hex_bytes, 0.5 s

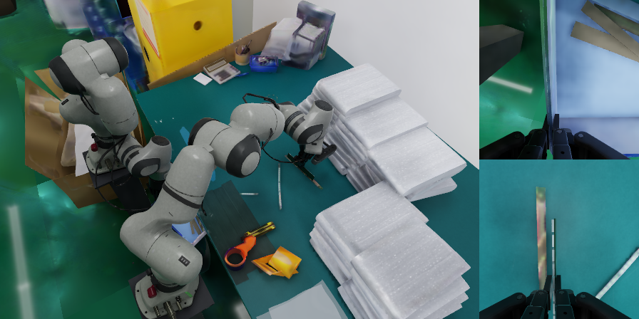R 272 1134 801, -8 99 -6, -79 -10 -60, 7. L -367 1242 678, -18 96 -23, 76 -1 -65, 6. Camera 1190, 0 81 59, 100 0 0

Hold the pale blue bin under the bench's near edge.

89569390B7FF7F37F9FFF77498D826800800800FFF
